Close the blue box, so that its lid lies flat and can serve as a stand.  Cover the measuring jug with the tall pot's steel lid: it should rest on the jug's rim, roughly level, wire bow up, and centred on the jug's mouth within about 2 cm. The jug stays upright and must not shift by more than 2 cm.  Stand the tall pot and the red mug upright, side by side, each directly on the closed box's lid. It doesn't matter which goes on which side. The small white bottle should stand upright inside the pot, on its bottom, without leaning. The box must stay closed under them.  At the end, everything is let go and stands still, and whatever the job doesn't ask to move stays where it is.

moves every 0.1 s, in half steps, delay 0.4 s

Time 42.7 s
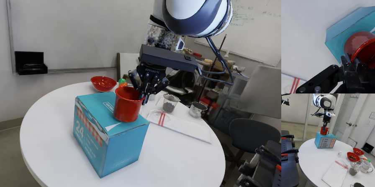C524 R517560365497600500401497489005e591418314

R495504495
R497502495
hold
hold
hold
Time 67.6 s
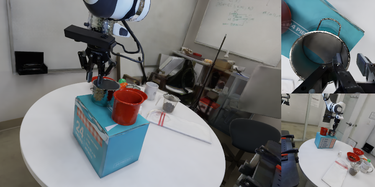C524 R475560390498600501403498525031e567449326

R590498551497500495500
R583512552
R576528550
R570540548
R564548547
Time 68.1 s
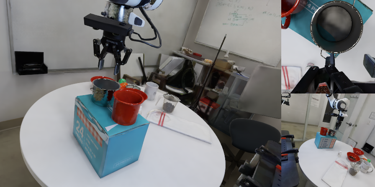C524 R486552399499600501403499525054e572442327

R558554545
R552560545
R546566546
R543570547
R541572547
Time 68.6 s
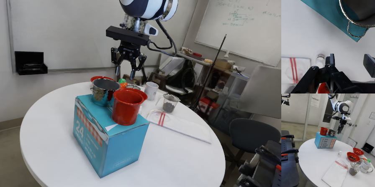C524 R501558409501600500403501525054e575441332

R539574546
R539572548
R533566544
R528562541
R519552536
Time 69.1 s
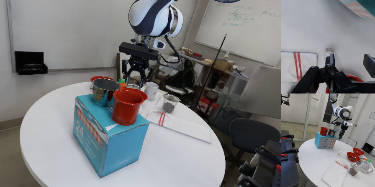C524 R512570418501600501403501526054e576445337

R512546532
R505538528
R501532527
R492524523
R490520520
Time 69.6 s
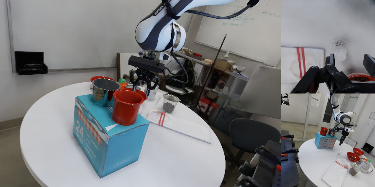C524 R521581425502600500403502526054e576450342

R488520520
R487518517
R489520518
R490522520
R491520518
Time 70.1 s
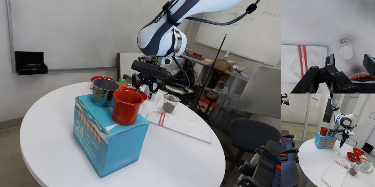C524 R525584427502600500403502526054e577452345

R490520520
R490520520
R489518518
R487516517
R484514514
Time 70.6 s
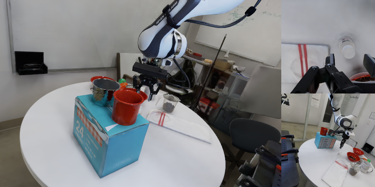C524 R526586428502600500403502525054e577453346

R482512512
R482510512
R482510512
R487508511
R494508509
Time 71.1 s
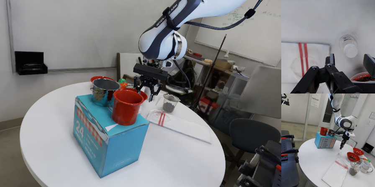C524 R527588429502600500403502525053e577455347

R497504503
hold
hold
R501496496
R503496497
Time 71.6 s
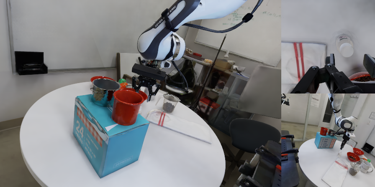C524 R525589431500600500403500525054e577456348

R504498495
R504498495
R503498497
R503496497
R502496499
R502496499
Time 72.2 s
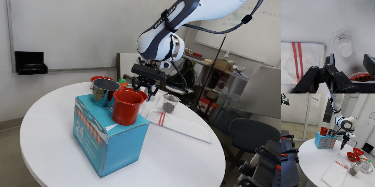C524 R524589431500600500403500525053e577457348

R502496499
R502496499
R502496499
R502496499
R502496499
R502496499
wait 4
R504502499
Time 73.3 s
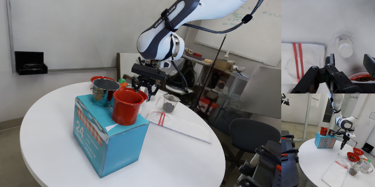C524 R524589431500600500403500525053e577457348

R502520501
R501536502
R499550504
R496560507
R491560510
R483554516
R478548521
R475542522505500505500
R478534521505500505500
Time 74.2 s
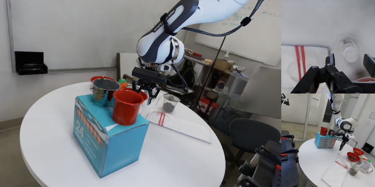C524 R526593429502600498403502525053e577459349

R478534521504500507500
R478534521504500507500
R478532521504502507500
R478534519502502507500
R480536519502502507500
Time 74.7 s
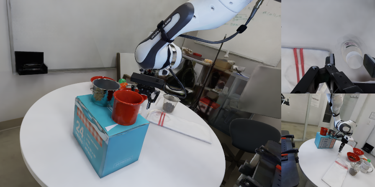C524 R527598429503600498403504524053e576463350

R480532519502502507500
R480528519502502507500
R480524519502502507500
R481520518502502507500
R481520516502502507500
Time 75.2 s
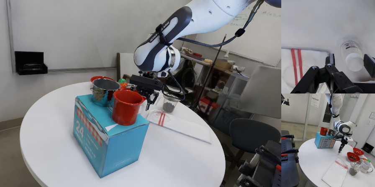C524 R526601429504600498403504524053e575465350

R481518516502502507500
R486518515502502507500
R491514512
R494508507
R495502503
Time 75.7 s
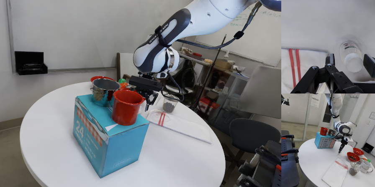C524 R525602430503600498403503524053e575467351

R496498499
R497496497
R499496496
R501498496
R501498496
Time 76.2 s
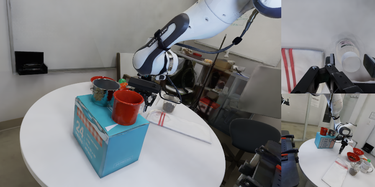C524 R524604432500600499403500524053e576470352

R501498496
R503498497
R503498497
R503498497
R503498497
R503498497
R503498497
R503498497
R503498497
R503498497
R503496497
R502496499
R502496499
R502496501500500500460
R502496501500500500460
R502498501500500500460
R502500501500500500460
R500502500500500500465
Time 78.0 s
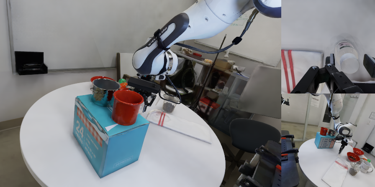C524 R523604432500600499403500525052e576469352

R499502502500500500465
R499502502500500500465
hold
R499480502
R499458502
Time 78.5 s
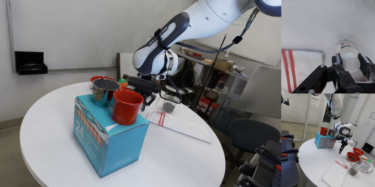C524 R524604431500600499403500525034e576468352

R498432499
R501412496
R505408491
R508412486
R511440484
R512468485495498495490
R514490485497498495490
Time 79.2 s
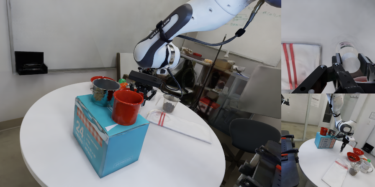C524 R522595434499600501403498525034e576464351

R513500489497498495490
R510502492
R507498496
R505496497
R504496499
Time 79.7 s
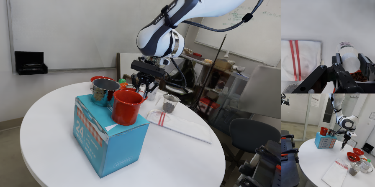C524 R523586432498600500403498525034e578456348

R504496499
R502498501
R502498501
hold
hold
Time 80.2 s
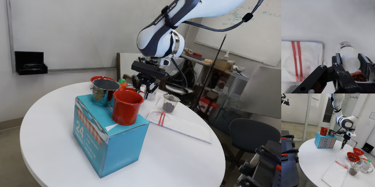C524 R523586432500600500403500524034e578456348

hold
R492482492
R484462481
R475440470
R470424459
R469416454
R472414451
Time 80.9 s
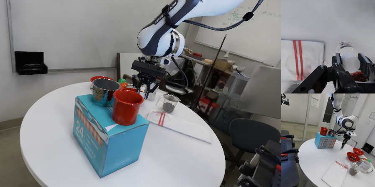C524 R523585431500600499403500524034e578455348

R476416452
R478418452
R477420454
R475422454
R473422453
